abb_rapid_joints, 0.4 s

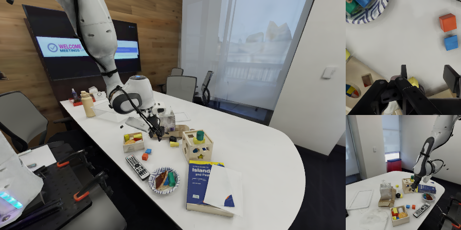R joints -12 29 4 -139 11 180 -27, 518 -72 165, 20 1 -98, -11 99 -2, 55. Camera 114 -529 591, 70 57 -43, 63 -77 -1
MoveAbsJ [-11.5,29.1,4.3,-139.3,10.9,180.4,-26.6], vmax, fine, tool0;
g_MoveTo 55.1;

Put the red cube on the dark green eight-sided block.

MoveAbsJ [-12.8,33.4,7.8,-141.3,6.8,184.4,-32.0], vmax, fine, tool0;
g_MoveTo 55.7;
